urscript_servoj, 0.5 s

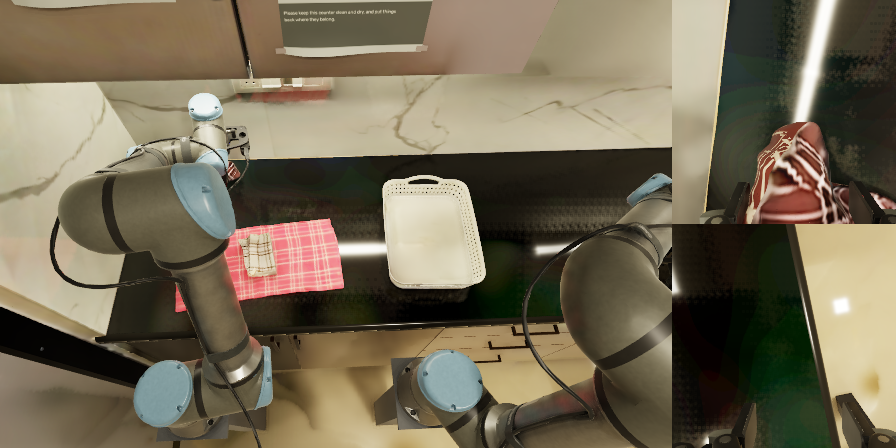R joints -146 -103 -99 -69 91 45, 199 -815 168, 0 0 -100, -98 20 0, 60. L joints -81 -117 -101 -43 95 87, 651 265 53, 13 8 -99, -97 -20 -15, 68. Camera -98 -40 1024, 49 -3 -87, -4 -100 1
servoj([-2.5558, -1.7921, -1.7252, -1.2027, 1.5963, 0.7849]) # right
rq_move(79) # right
servoj([-1.4177, -2.0476, -1.7642, -0.7448, 1.6575, 1.5153]) # left
rq_move(58) # left

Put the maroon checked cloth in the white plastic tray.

rq_move(81) # right
servoj([-1.4179, -2.0775, -1.7801, -0.7011, 1.6582, 1.5144]) # left
